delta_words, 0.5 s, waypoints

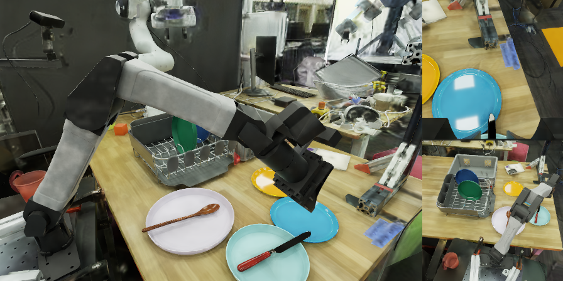R 193 356 411, 67 70 25, 41 -6 -91, 36. Camera 487, -2 42 91, 100 4 0

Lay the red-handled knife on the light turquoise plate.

done
